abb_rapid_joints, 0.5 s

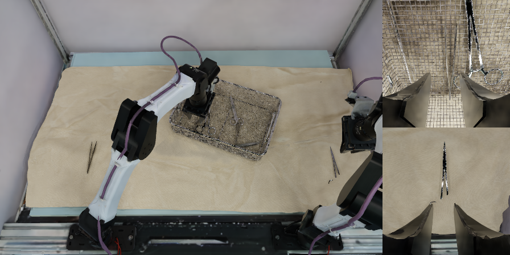R joints -32 84 65 -55 -10 -32, 244 -445 112, 33 0 -94, 1 -100 0, 26. L joints -35 140 124 -61 -5 -12, 410 20 35, 25 -8 -97, -38 -92 -2, 36. Camera -174 27 934, 52 1 -86, 0 -100 -1
T_ROB_R: MoveAbsJ [-32.0,83.9,64.7,-55.4,-10.3,-31.5], vmax, fine, tool0;
T_ROB_R: g_MoveTo 26.4;
T_ROB_L: MoveAbsJ [-35.2,140.0,123.7,-60.5,-4.7,-11.8], vmax, fine, tool0;
T_ROB_L: g_MoveTo 35.6;

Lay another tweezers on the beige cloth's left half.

T_ROB_R: MoveAbsJ [-31.9,84.0,64.5,-55.1,-10.3,-31.6], vmax, fine, tool0;
T_ROB_R: g_MoveTo 27.4;
T_ROB_L: MoveAbsJ [-35.2,137.7,117.7,-52.7,-4.9,-11.8], vmax, fine, tool0;
T_ROB_L: g_MoveTo 36.7;
